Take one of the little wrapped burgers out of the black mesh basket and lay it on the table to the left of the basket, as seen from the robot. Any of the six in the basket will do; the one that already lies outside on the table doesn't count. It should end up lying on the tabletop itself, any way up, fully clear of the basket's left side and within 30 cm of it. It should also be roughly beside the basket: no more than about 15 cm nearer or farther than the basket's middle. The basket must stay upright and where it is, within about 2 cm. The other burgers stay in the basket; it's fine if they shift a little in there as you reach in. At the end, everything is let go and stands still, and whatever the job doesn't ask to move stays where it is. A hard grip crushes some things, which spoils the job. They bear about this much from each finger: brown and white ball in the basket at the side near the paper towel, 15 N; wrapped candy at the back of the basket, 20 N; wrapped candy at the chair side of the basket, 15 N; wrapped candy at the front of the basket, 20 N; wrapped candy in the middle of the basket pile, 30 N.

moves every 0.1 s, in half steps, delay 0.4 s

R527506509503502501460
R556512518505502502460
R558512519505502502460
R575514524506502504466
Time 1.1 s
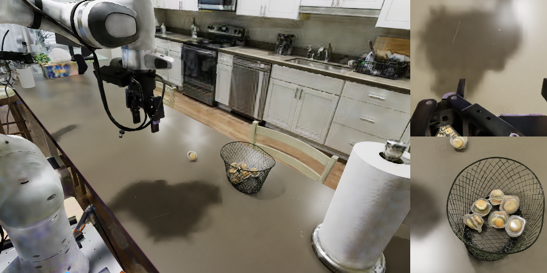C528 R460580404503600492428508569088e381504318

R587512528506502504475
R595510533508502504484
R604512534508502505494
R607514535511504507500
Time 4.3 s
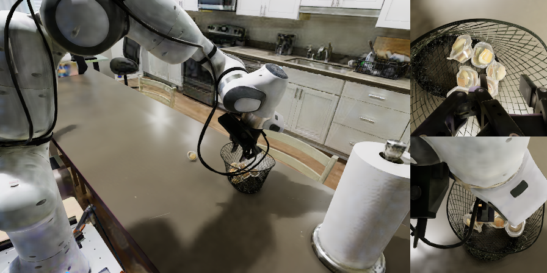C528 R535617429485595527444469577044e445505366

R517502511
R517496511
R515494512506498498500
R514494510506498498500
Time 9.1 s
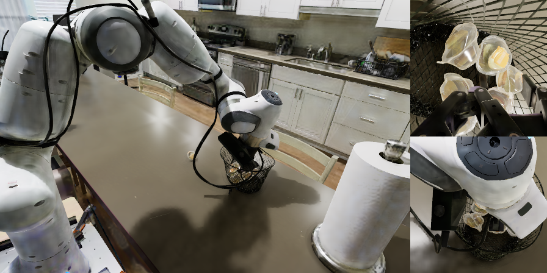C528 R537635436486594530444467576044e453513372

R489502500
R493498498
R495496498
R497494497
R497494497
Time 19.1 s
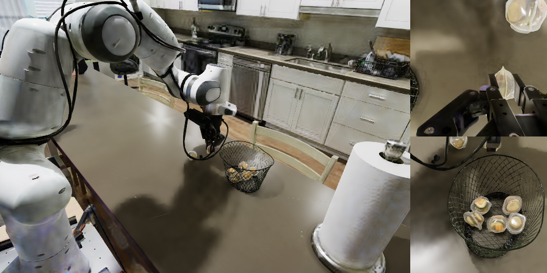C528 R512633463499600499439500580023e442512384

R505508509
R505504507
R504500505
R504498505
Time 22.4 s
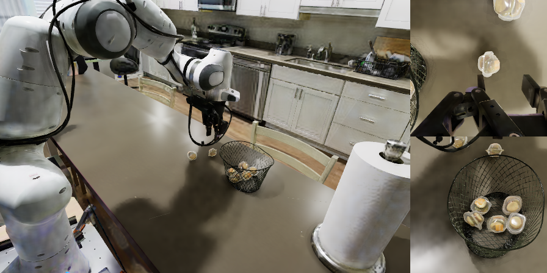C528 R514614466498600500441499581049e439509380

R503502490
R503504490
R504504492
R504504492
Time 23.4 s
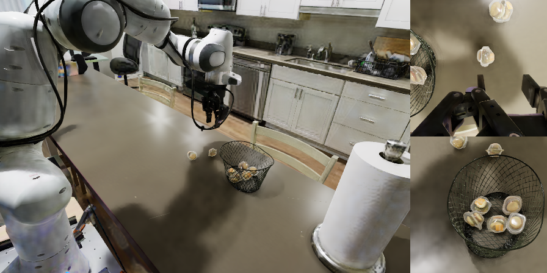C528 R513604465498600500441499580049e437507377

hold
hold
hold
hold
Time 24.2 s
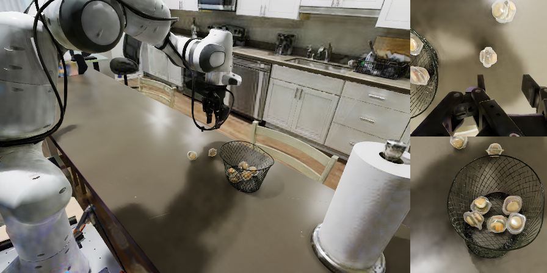C528 R514604464499600499441500581049e437507377

hold
hold
hold
hold
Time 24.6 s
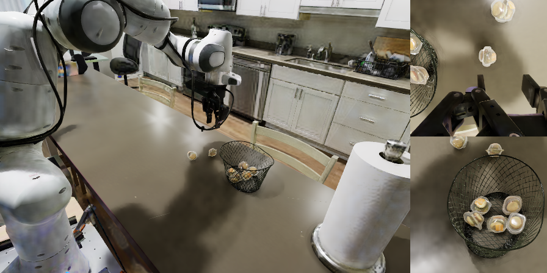C528 R514604464499600499441500581049e437507377

done
